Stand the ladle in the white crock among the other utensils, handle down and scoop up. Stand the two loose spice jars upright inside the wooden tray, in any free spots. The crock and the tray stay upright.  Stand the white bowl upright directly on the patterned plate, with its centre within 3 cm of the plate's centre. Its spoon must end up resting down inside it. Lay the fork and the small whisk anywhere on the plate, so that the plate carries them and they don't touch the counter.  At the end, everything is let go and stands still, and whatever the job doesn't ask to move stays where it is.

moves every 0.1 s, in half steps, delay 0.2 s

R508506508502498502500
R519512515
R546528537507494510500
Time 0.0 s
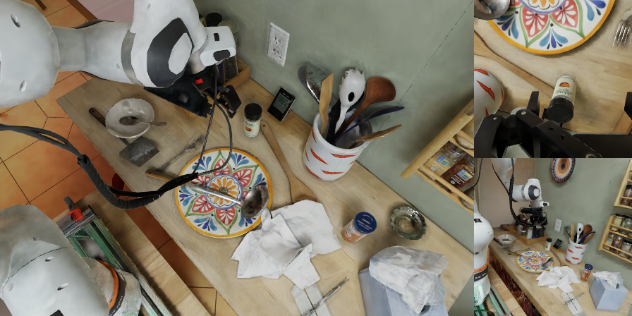C562 R492658370525597503421518558088e423548274

R573542556509490514500
R598556575511488519500
R611566588511486521500
R605564586511486521500
R593558583509488520500
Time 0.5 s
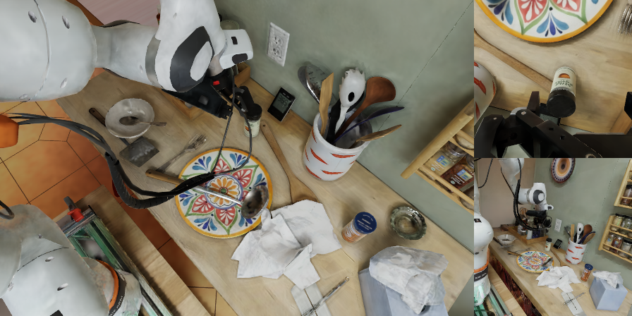C562 R500663376520598508418512556088e430548280

R570542566509490514500
R551526553507492510500
R530510534504494506500
R517498523504496502500
R511494513
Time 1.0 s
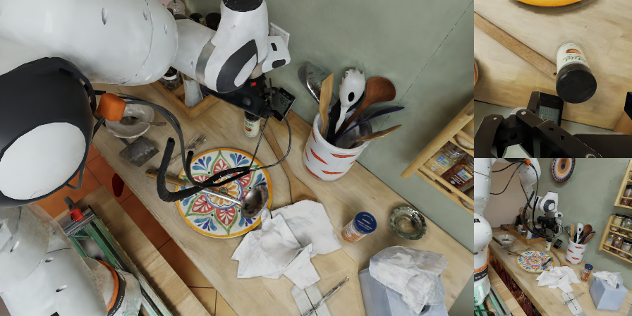C562 R514673387509599514414501551088e446553293

R506492508
R506494506
R506494506
R506494506
R504496502
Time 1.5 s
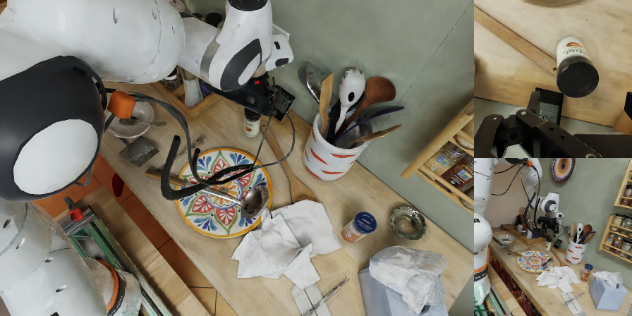C562 R514673389509599514414500551088e447553294

hold
hold
hold
hold
hold
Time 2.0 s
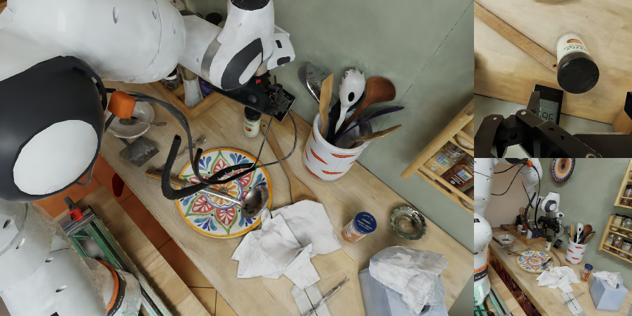C562 R515672389509598515414500550088e448554295

hold
R498512498
R498524498
R496548496
R494570494
R494580494
R496582494
R498566496
R500548496
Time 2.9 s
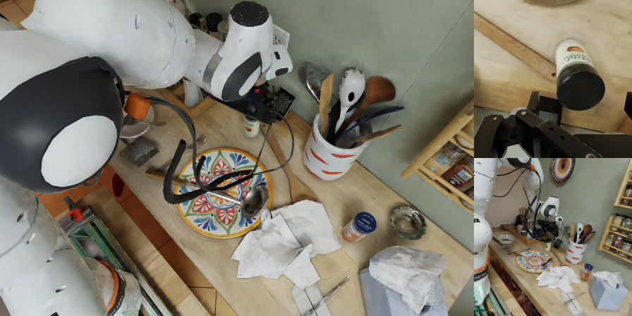C562 R514682389508598516414499550088e451555297

R500526496
R498510496
R498500496498498496460
R498498496498498496460
R498498496498498496460
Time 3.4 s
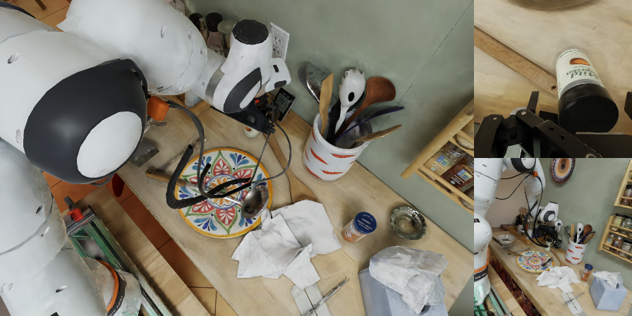C562 R514689389507598516414498551086e455558300

R498498496498498496460
R498498496498500496460
R498498498500502498460
R496498496500504500460
R496498496500504500460
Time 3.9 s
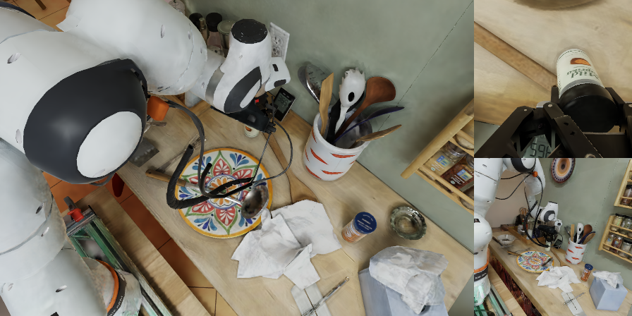C562 R515689389508599515413499549051e455558300

R496498496500502500460
R496498496
R498498496
R498498496
hold
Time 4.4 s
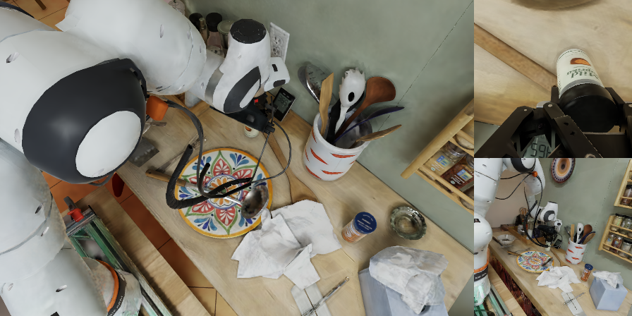C562 R514689389508598515413500550051e454558300

R500486498
R500476500
R500440500500498500490
R500408500500496500490
R480384499498490502490
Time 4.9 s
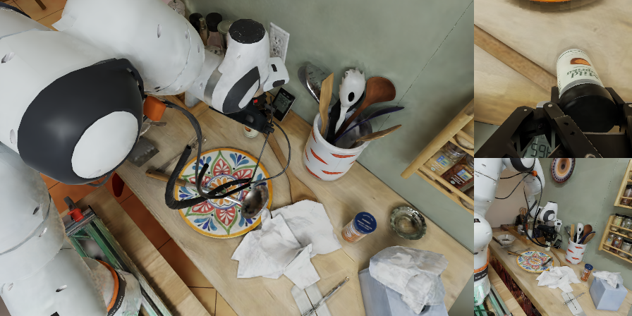C562 R514688388509598515413500550051e452557298

R460370500500482502490
R412384501500470504490
R370406499500460504490
R335432493500454504490
R317450488500450504490
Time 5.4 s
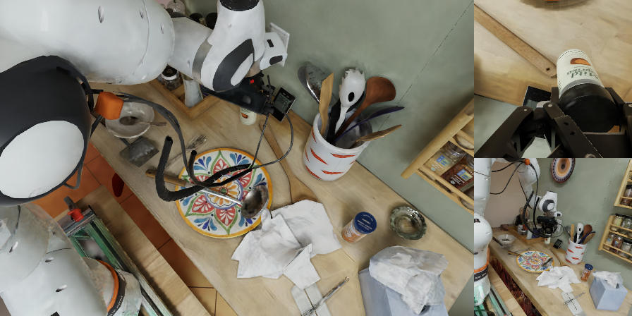C562 R506669389508598516409501541051e442552290

R311460493500448504490
R316462496500446502490
R321464516500444502490
R326466532500444502490
R333470558500444504490
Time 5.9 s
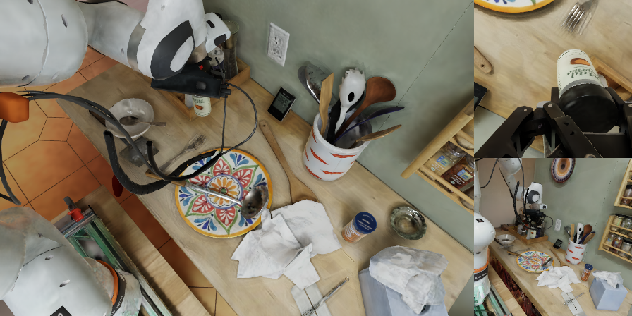C562 R472662389503599517401501512051e428548281

R338476577500444504490
R350482603500444506490
R357488624500444506490
R368496646498444508490
R377504659496444506490
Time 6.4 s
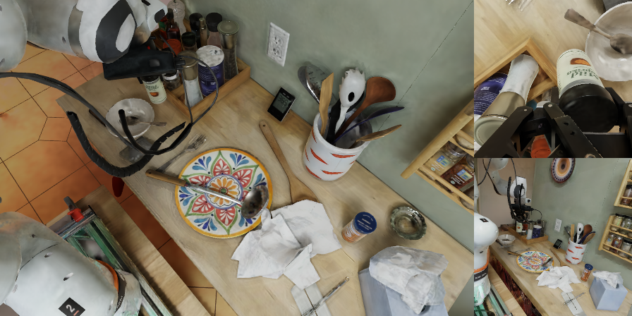C562 R441658400499598518402503480051e424549282

R388510673494444508490
R396514684494446508490
R417520695495448510490
R435524704497450510490
R465530698497456510490
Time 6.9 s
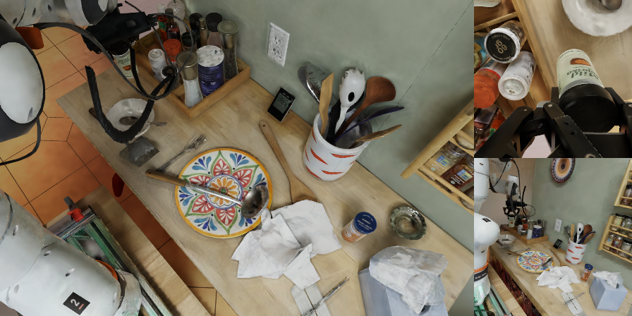C562 R421659421496599516412504453051e431553299

R489532691496462508490
R503534664496470508490
R510534644496474508490
R508540604496482506490
R506546574498486506490
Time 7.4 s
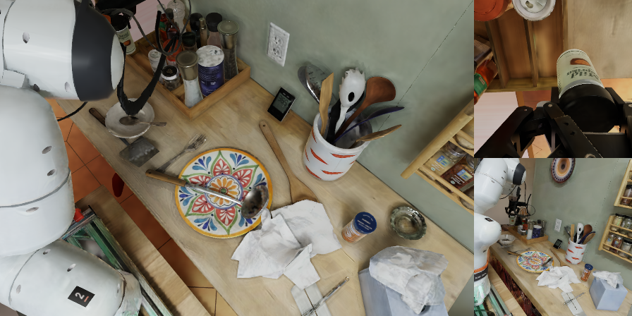C562 R416664452491599514425502434051e439570325

R505542548498490506490
R506534532498492504490
R507518526500494504490
R507506524500494504490
R507498522500494504490
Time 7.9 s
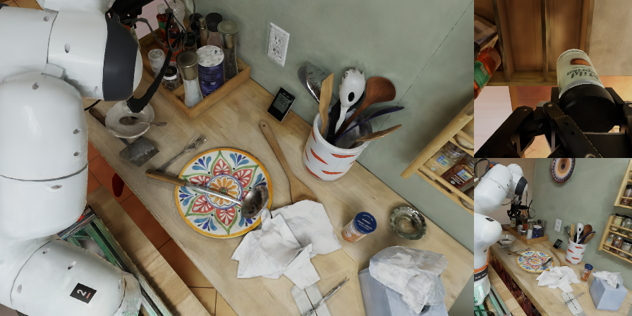C562 R416672458489599512428500431051e440580334

R507498520
R507498518
R507500518
R505500516
R503500514
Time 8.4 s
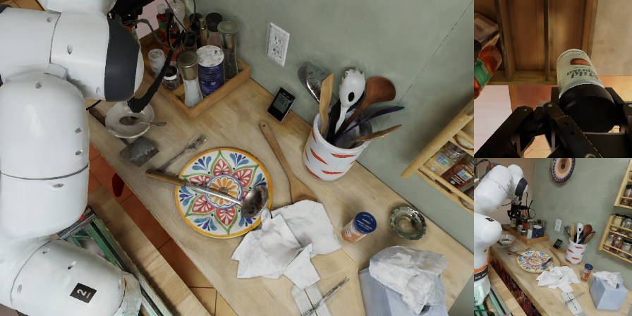C562 R416672459489599512429500430051e440581335

R498498508
R496496504
R494496498
R496496496
R496498496
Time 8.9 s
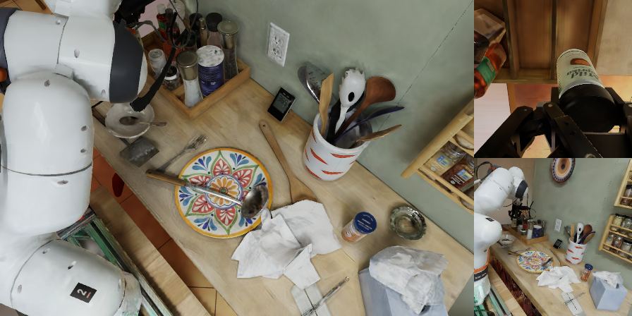C562 R417672461488599512430500429051e441584336

R500498496
R500498496
R502498496
R502498496
R502498496
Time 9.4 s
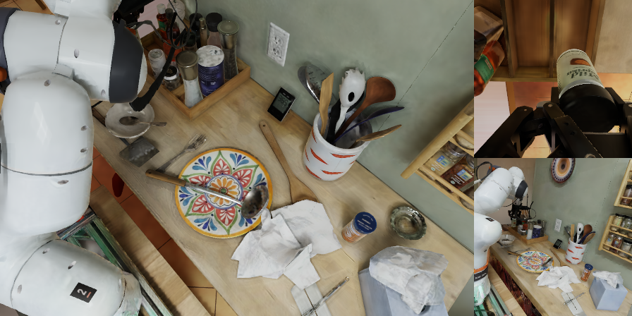C562 R416672461487598512430499429050e441584336

R502498496
R502498496
R502498496
R502498496
R502498496
R502498496
R502498496
R502500496
R502500496
R502502496
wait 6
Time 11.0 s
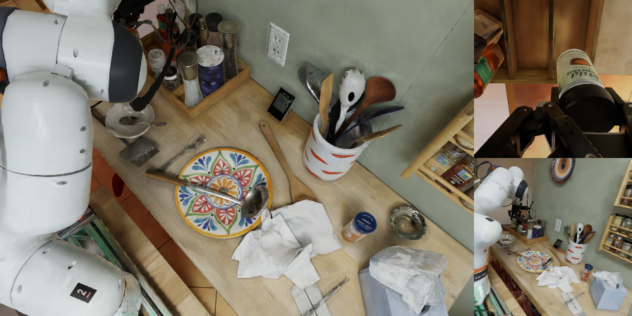C562 R417672461487599511430499429051e441583336

R498506502
R498512502
R498522502
R500530504
R500538508
R501544510
R499550514504504500490
R497554516
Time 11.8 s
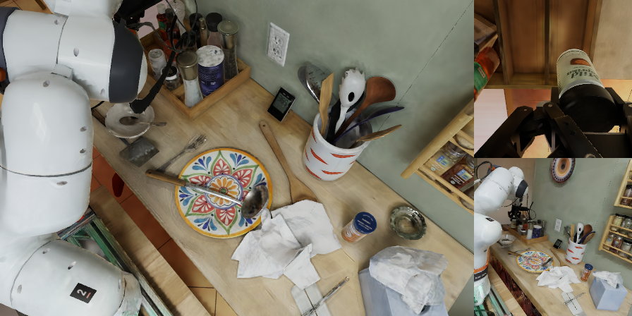C562 R416676459487599510430498429050e441583336

R497554516
R497556516
R497546516
R495536518
R495526516
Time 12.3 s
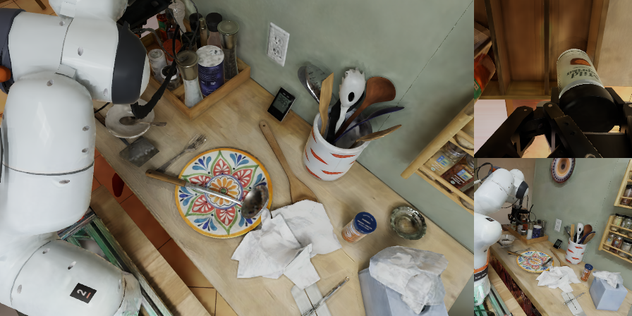C562 R417682459486598511429498429051e442585337

R495520516
R497516516
R497516516
R497516516
R497514516
R499510514
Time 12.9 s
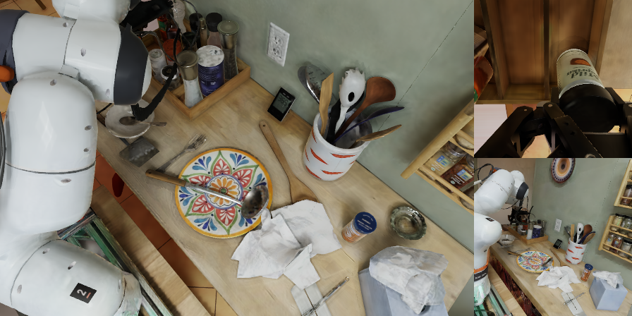C562 R416684459486598511429498429051e442586338

R501504512
R503498510
R502496508
R502496504
hold
